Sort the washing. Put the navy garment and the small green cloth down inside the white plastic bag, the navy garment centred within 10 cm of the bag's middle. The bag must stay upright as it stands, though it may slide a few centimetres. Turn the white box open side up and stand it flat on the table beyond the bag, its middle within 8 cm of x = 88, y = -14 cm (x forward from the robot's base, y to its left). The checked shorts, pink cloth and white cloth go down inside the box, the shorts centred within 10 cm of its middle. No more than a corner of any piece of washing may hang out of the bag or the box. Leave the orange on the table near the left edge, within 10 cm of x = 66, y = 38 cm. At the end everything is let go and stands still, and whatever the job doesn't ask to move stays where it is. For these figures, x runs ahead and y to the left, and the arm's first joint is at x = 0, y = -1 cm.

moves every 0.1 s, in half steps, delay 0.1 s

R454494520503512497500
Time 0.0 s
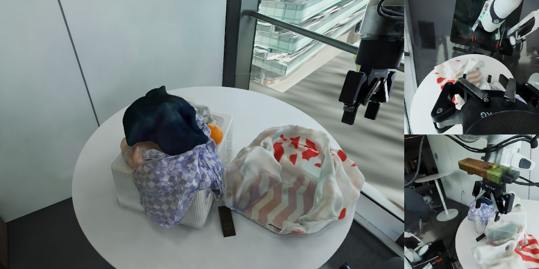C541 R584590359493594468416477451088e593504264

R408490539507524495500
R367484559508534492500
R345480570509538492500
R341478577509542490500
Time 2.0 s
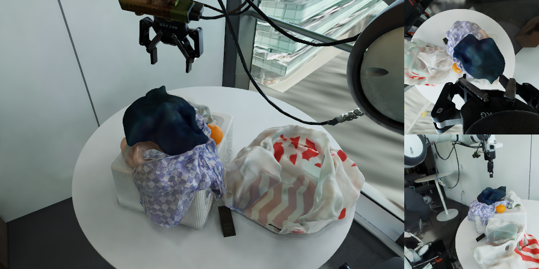C541 R480578402492600502408492538088e556523303

R441488545518520507500
R482488529510510502500
R499490524506506499500
R504490520504504498500
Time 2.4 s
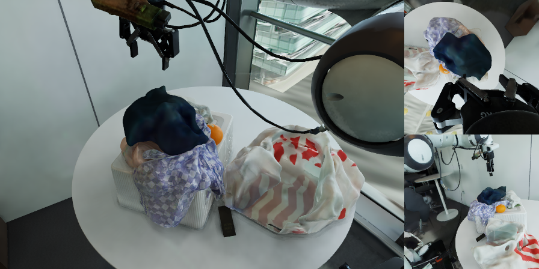C541 R470577407488599511413484546088e551528305

R502494514
R499498509
R500502504
hold
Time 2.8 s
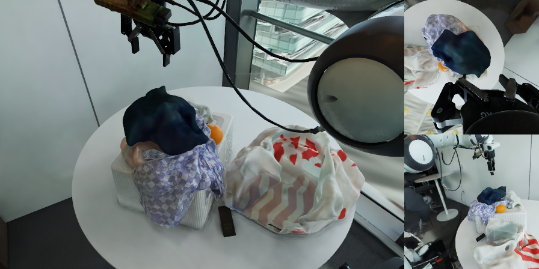C541 R470576410488598513413483547088e550528306

hold
R502500495
R504498494
R503498497
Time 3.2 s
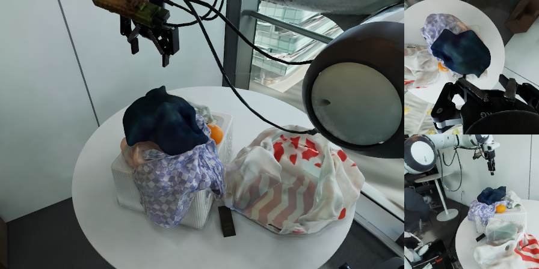C541 R470577410489599513413484547088e550529306

R503498497
hold
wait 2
R506534489495524498500
R509568481488548497500
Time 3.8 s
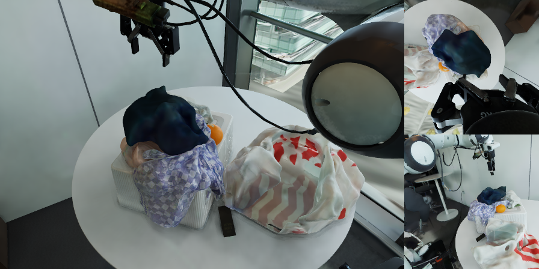C541 R470577410490599513414485548088e549529306

R512598473484566494500
R513616468482574493500
R512622471480578493500
R511620474480580493500
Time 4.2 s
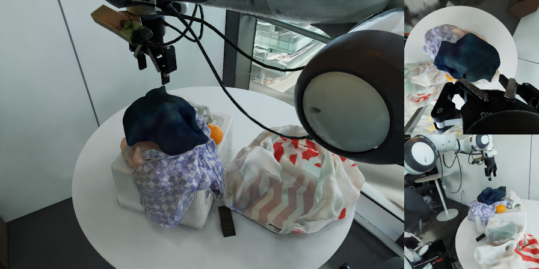C541 R472589406497600508433492574088e548530306

R508624477484560498500
R506630478487540501500
R502622484493522505500
R499610487496512506500
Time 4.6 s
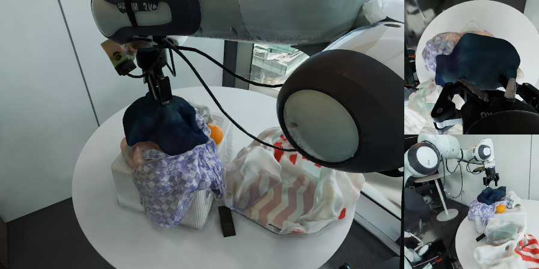C541 R474608404503600501456501590088e545534307

R496588491499506507500
R496572491499504507500
R494546492499504509500
R492526492499502509500
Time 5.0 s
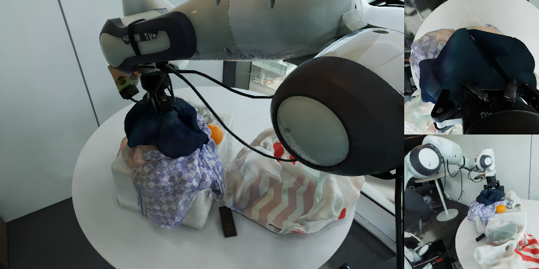C541 R474621403504600500459501591088e544535308

R492514492499502509500
R492510491499502507500
R493510490499502507500
R493510490499502507500
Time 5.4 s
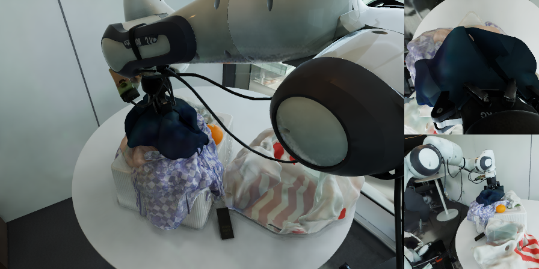C541 R474622403503600501459501591088e544535308

R494508492499502507500
R498506490
R498506490
R501504491
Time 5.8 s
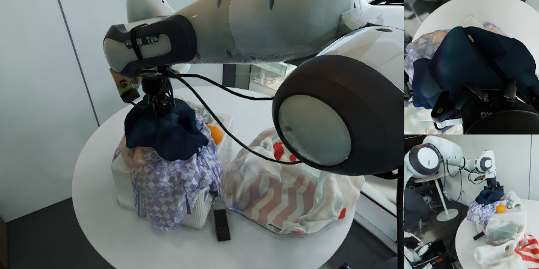C541 R473623403500600500461500592088e544534307

R499504494
R501502497
hold
hold
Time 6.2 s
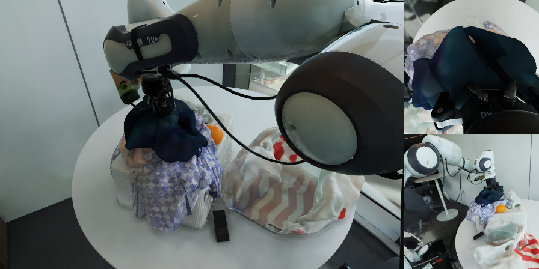C541 R473623402500600500461500592088e544534307

R501500502499498498460
R501498502499498498460
R501498502499498498460
R502504504499498498460
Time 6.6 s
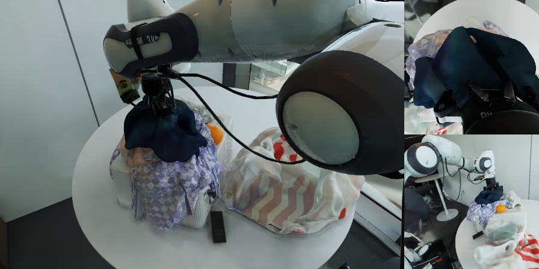C541 R473622402499600500461500592071e544533306

R502506504499500498460
R502506504499500498460
R502506504499500498460
R502506504499500498460
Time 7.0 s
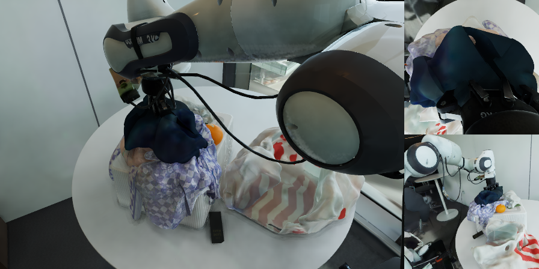C541 R473622402499600500460500592063e544533306

R502504504499500498460
R502504504
R502484504
R502464504
R502428504
R502394504
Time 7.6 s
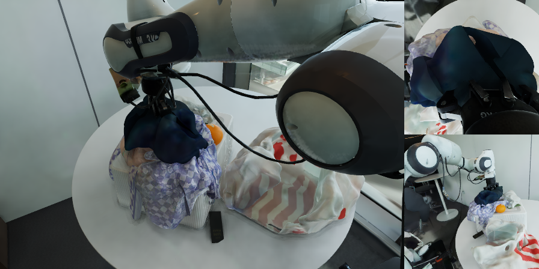C541 R473622402500600500460500592062e545533306

R501358506
R501332508
R504364509
R504406509
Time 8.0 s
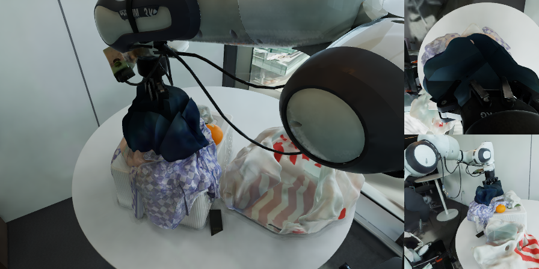C541 R473607401500600499460501592060e545532306

R505448511
R505470511
R505476511
R505474511
